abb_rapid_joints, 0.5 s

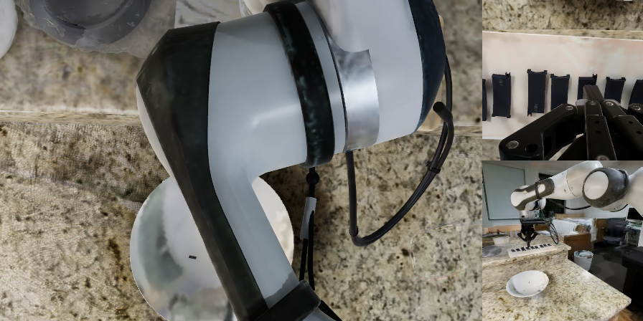R joints 9 44 8 -60 -5 105 17, 737 189 163, 0 0 -100, 1 100 0, 2. Camera 554 222 803, 12 1 -99, 3 -100 -1
MoveAbsJ [9.2,44.2,8.4,-59.8,-5.4,104.7,17.5], vmax, fine, tool0;
g_MoveTo 1.9;

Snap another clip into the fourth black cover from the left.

MoveAbsJ [9.0,43.2,8.4,-62.1,-5.4,105.9,17.6], vmax, fine, tool0;
g_MoveTo 1.0;
